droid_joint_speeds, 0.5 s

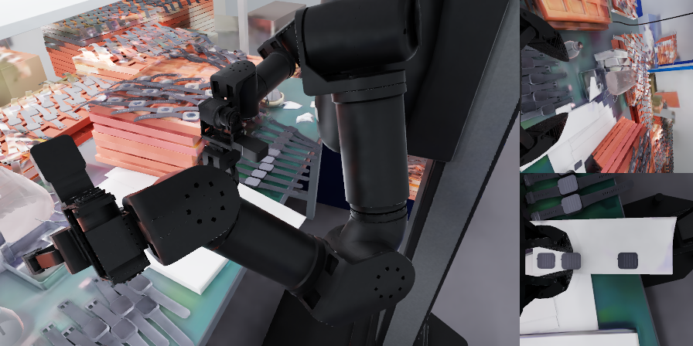R joints -52 -18 87 -97 41 5 85, 314 38 28, 0 0 -100, 26 96 0, 32. L joints 12 16 45 -133 -16 55 -81, 378 434 237, 74 -34 -58, -42 -91 0, 92. Camera -62 728 683, 30 -75 -59, -93 -37 0

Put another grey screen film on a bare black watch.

[-0.01, -0.11, 0.00, -0.14, -0.02, 0.00, 0.02, 0.69, 0.00, 0.00, 0.00, 0.00, 0.00, 0.00, 0.00, 0.00]
